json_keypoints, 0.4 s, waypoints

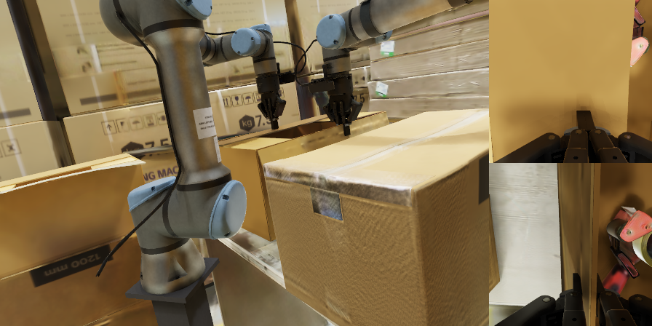R 451 100 227, 0 1 -100, 58 82 1, 12. L 492 327 269, 0 0 -100, -57 -82 0, 1. Camera -561 2 389, 90 39 -20, 36 -92 -18
{"right": {"points": [450.7, 98.8, 347.4, 442.1, 86.7, 227.2, 460.5, 112.8, 227.5]}, "left": {"points": [491.8, 327.6, 389.1, 486.0, 318.4, 269.1, 497.8, 335.5, 269.1]}}

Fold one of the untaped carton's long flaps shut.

{"right": {"points": [450.8, 98.9, 347.4, 445.6, 91.6, 227.4, 457.1, 108.0, 227.5]}, "left": {"points": [491.9, 327.6, 381.8, 486.3, 318.7, 261.8, 497.7, 335.2, 261.7]}}
